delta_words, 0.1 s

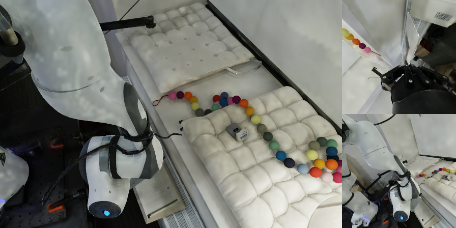R -150 719 442, -2 48 88, -77 55 -32, 3. Camera 897, 0 81 58, 100 0 0

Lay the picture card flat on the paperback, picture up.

R right 9 up 8 near 36 tipaway 7 ccw 1 tipright 1 close 3
